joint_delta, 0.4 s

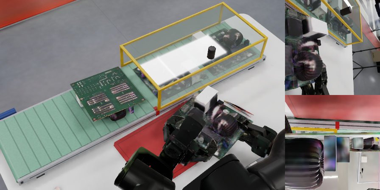R joints 14 -41 50 -113 66 33 -23, 378 -100 95, 93 36 -3, 3 1 100, 24. L joints -6 64 -38 -137 29 22 -9, 350 22 166, 43 -79 -43, -90 -38 -20, 93. Camera -175 512 1128, 57 -32 -76, -49 -87 0

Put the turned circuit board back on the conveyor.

R500501499501498500482476 L430434473451532672495500
